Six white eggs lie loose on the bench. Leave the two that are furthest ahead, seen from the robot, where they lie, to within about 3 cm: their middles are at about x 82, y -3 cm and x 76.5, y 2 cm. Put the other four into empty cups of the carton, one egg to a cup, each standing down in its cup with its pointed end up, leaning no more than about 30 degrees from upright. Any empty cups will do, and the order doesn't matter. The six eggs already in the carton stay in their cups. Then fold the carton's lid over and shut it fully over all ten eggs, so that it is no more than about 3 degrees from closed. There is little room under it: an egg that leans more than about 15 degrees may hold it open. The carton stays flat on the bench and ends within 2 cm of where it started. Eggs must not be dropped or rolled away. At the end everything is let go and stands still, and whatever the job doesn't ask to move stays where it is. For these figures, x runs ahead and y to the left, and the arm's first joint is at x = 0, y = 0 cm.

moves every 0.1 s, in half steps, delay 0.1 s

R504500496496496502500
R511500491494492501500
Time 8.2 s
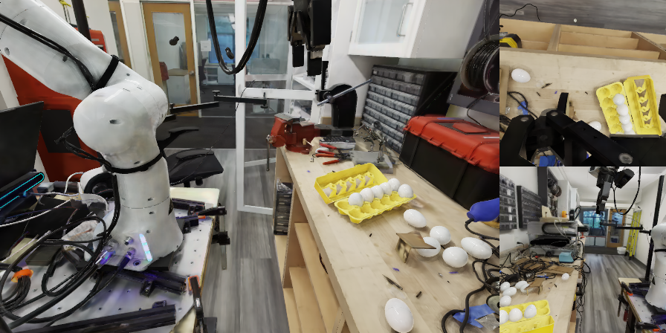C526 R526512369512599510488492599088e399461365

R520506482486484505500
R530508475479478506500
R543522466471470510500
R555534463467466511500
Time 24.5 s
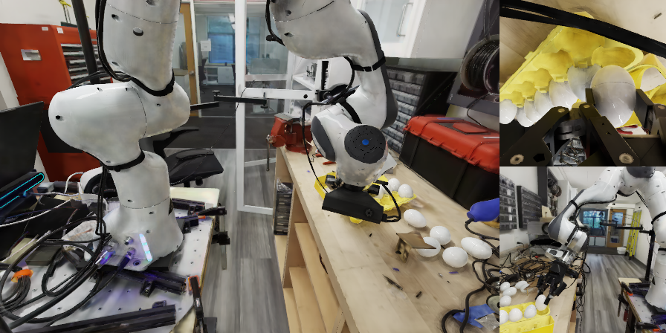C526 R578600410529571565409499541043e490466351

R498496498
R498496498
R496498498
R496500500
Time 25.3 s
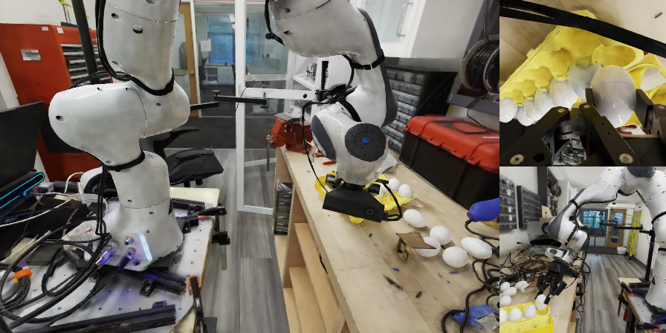C526 R578599409529571564409500541043e490466352

hold
hold
hold
hold
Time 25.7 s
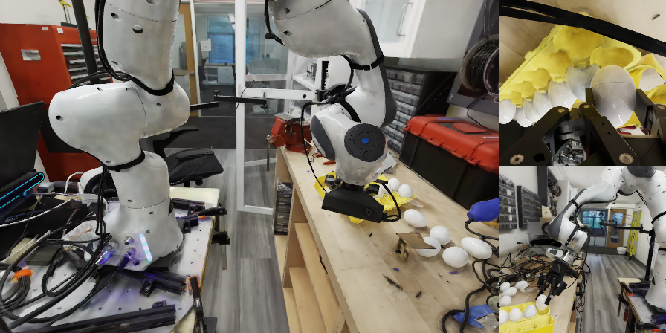C526 R578599409528571564409499541043e490466352

R500504500
R498510500
R498516500
R498522502
R500526502
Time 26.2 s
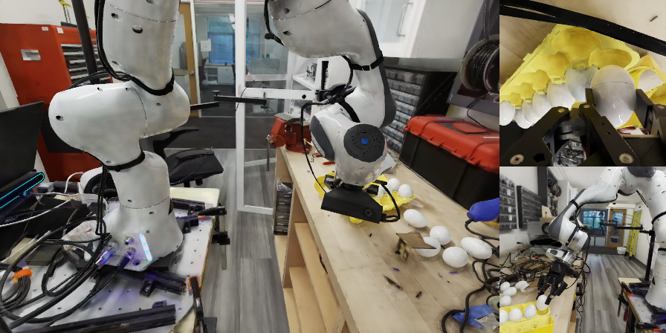C526 R577600409528572564409499541043e490466352

R502530504
R504530504
R506532503
R508534503
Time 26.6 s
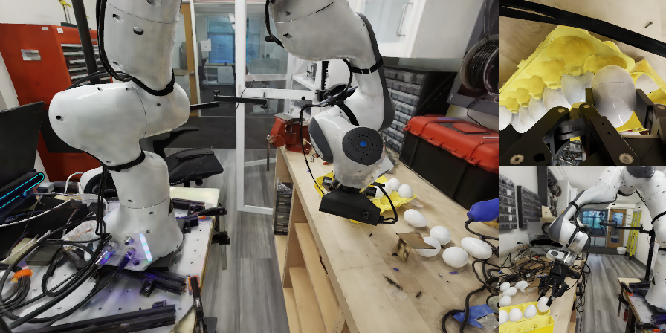C526 R576602409527572564409498541043e490466352

R510536501
R512536501
R516532501
R516534501
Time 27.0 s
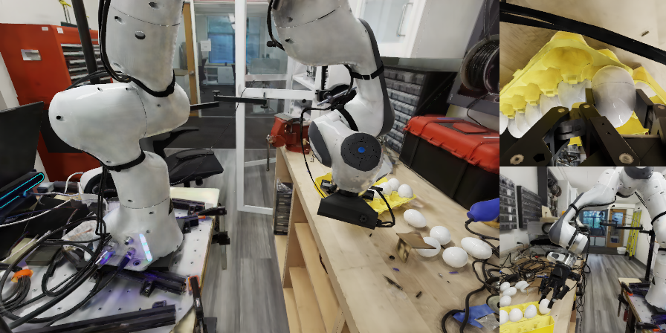C526 R575604409526571565408497540043e492468351

R516536501
R516534501
R516530501
R516526501
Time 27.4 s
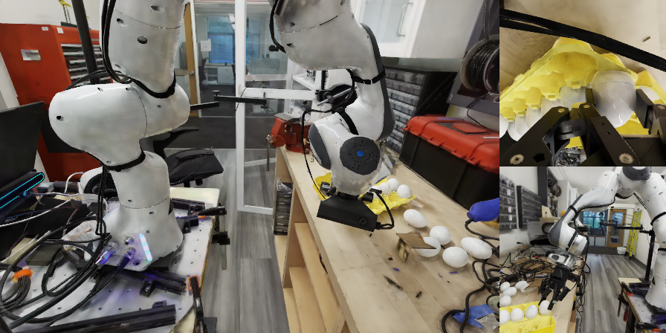C526 R575606409526571565408497540043e493469350

R518522502
R518520502
R516516503
R514510503
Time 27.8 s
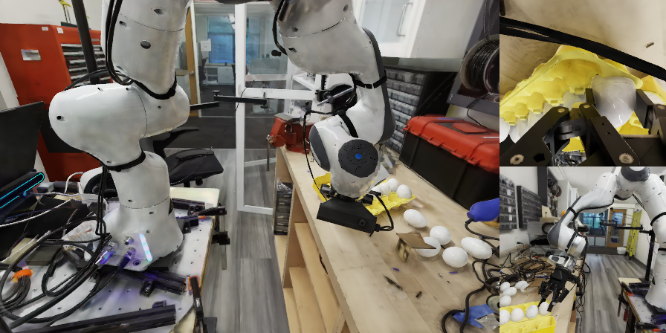C526 R576608409527572564409498541043e494470349

R510504501
R504502500
hold
hold
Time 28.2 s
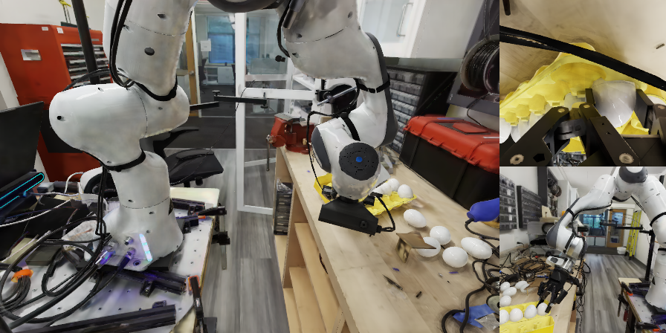C526 R577608410528571564409499541043e496472348

hold
R498502500500502502514
R498502500500502502511
R498502500500502502511
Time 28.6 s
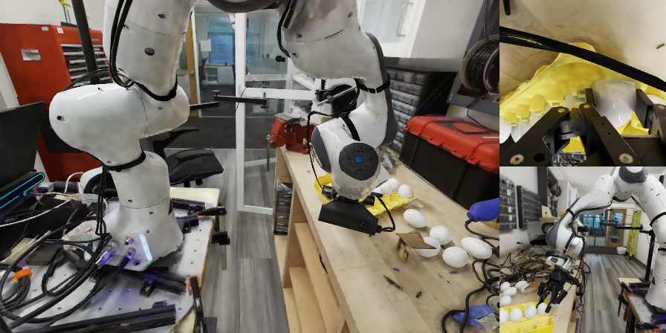C526 R578609410529571564409499541052e496472348

hold
R496498502
R496498502
R496498502
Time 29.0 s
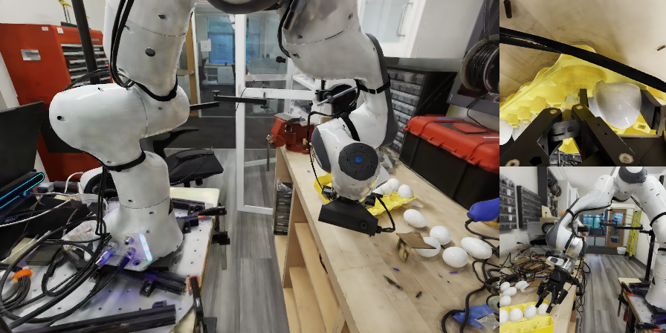C526 R578609410529571564409499542054e496472348

R496498502
R496498502
R496498502
R496498502
R494484495500502504500
R493472489497504508500
R492452475493510515500
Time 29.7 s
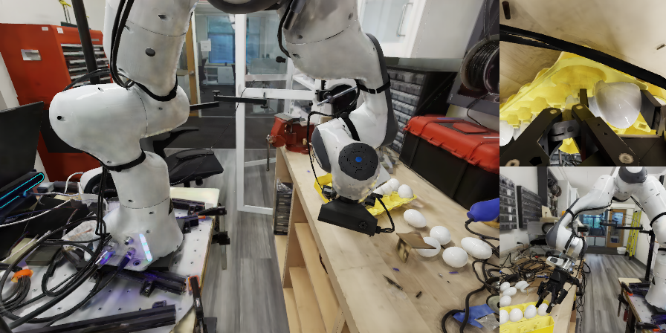C526 R578609410529571564410497544054e495471349

R494434459488514521500
R499422442484520527500
R502418428481524530500
R511424421481528534500
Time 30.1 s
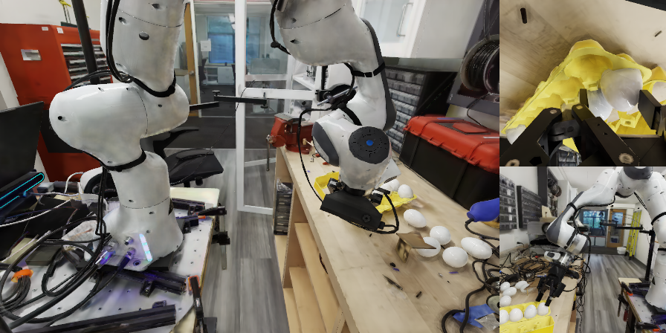C526 R580603405527577558415490552054e492467353

R516434415479530536500
R527448416479532536500
R539456417481534534500
R533468441486526525500
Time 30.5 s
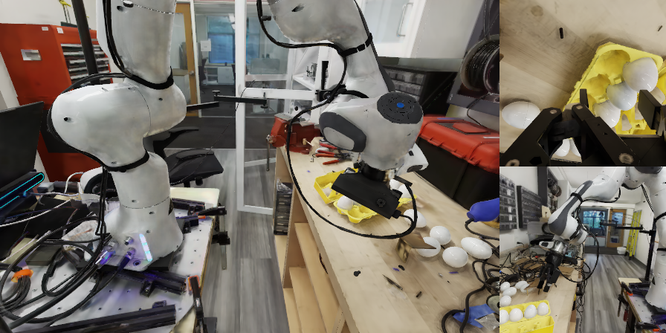C526 R585595393522586546427483567054e486462360

R541476441488524523500
R547482440486526525500
R543486446488522523500
R555492445486524523500
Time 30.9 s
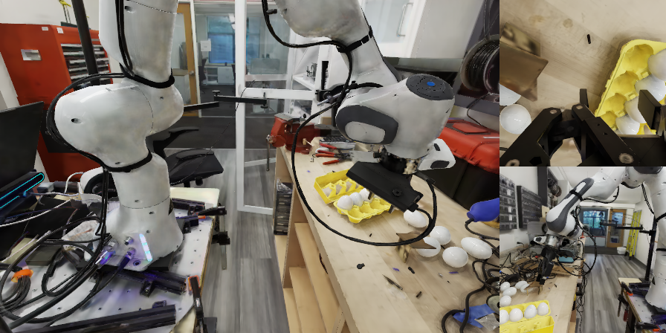C526 R591592385518591537440481578054e487462361

R563500441486526523500
R559504445486524521500
R567508444484524521505
R572512440482526523505
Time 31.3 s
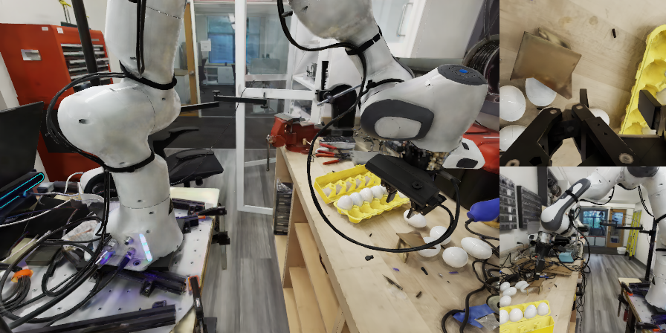C526 R599591378515595529453481586055e491465362

R569510444482524521500
R576514440482526521500
R580518439480528520500
R574518440480526518500
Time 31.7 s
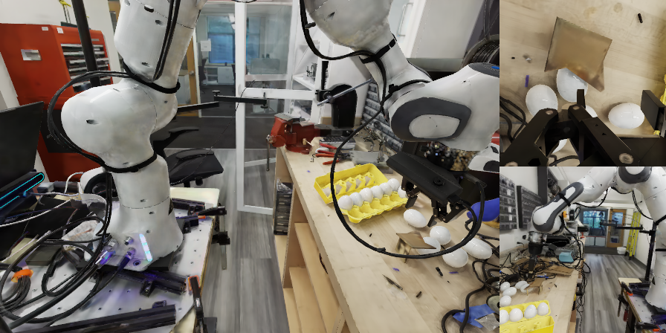C526 R609592372510597520467484593059e498471363

R573522442480526518500
R567524448480524516500
R561522449481522514500
R552520454481518514500
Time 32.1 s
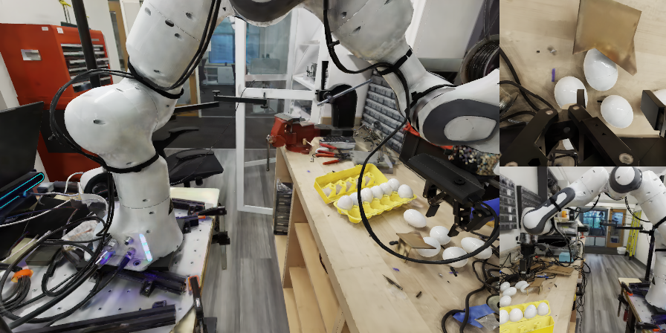C526 R620596366506599512483489598059e507480365

R538514461485514511500
R529514464487510511500
R521512466487510509500
R515512465487508509500
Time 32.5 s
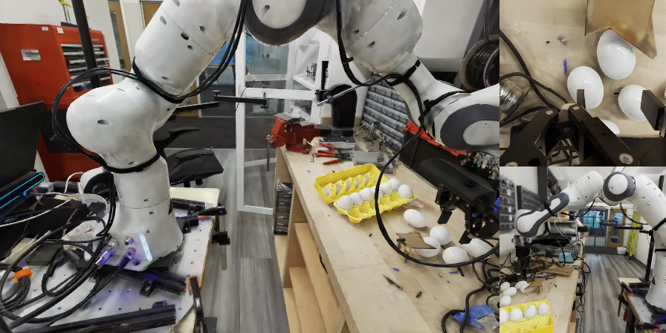C526 R624598364504600508489492599059e511486366

R513512467487508509500
R511512469487506509500
R511510471487506509500
R509510471487506509500
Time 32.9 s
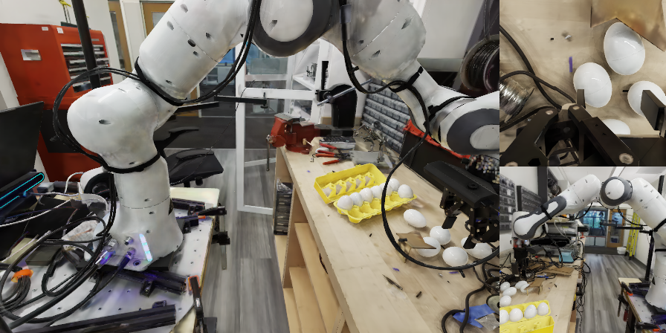C526 R627601363503600505493495600059e514491367

R506504472489504507500
R502500472489502507500
R498496472492502505500
R496494474492502505500
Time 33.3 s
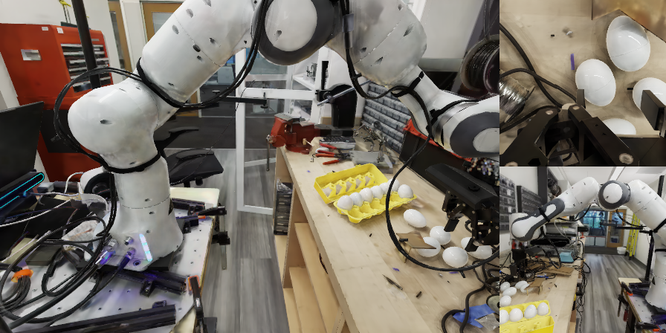C526 R628602362502600504495496600059e515493367

R494494473492500505500
R494494475492500505500
R494494479493500505500
R497498488
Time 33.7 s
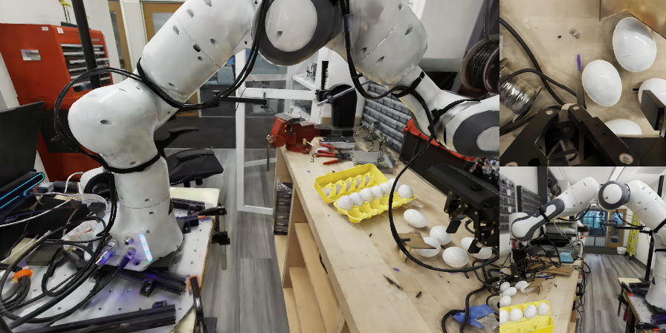C526 R628602360501600502495498600059e515493367

R499500494
hold
hold
hold
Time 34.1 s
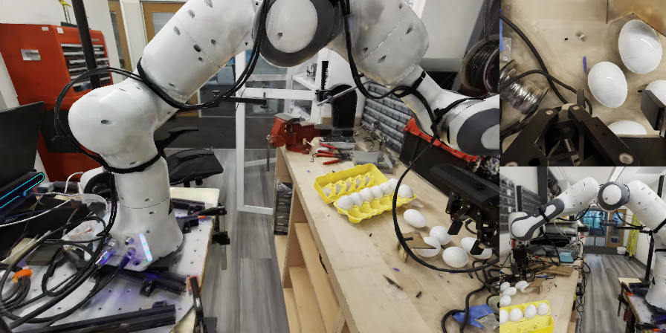C526 R628602359499600500495500600059e515494367

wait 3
R500516500
R500532502500496500500
R500532502
R502538502
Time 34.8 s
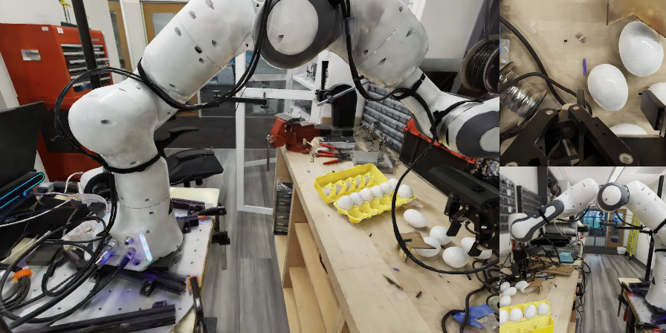C526 R627604359498600500495500600059e516495367

R508536501
R512534501500496496500
R514530501501496494500
R514522501501494494500
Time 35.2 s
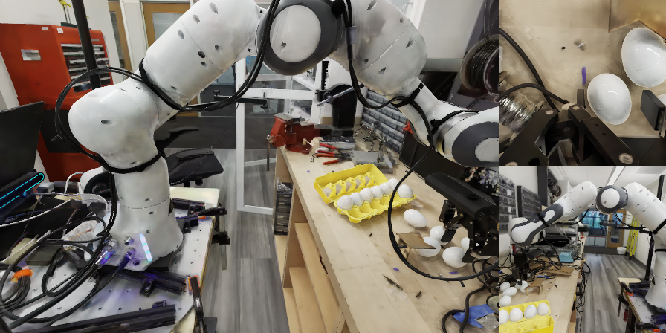C526 R626609359497600500495500600059e517497367

R514520501501496494500
R512518501501496494500
R512520501501496494500
R512522501501496494500
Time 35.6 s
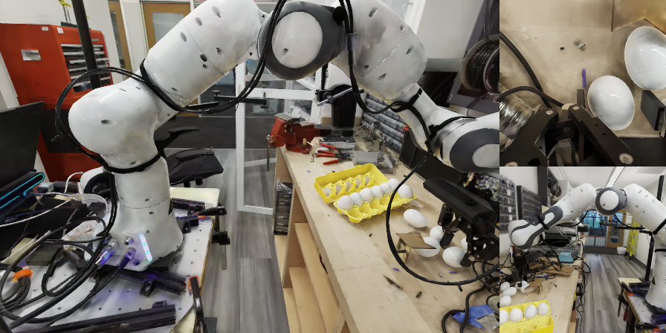C526 R626611359497600500495500600059e518499367

R512518501501496494500
R512514501501496494500
R512508501501496494500
R512504499503496494500
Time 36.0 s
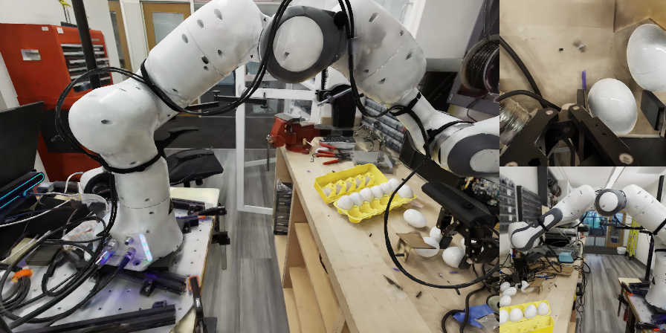C526 R626614359497600500495500600059e518500367

R512502499503496494500
R512502499503496494500
R508504501503496494500
R504504500
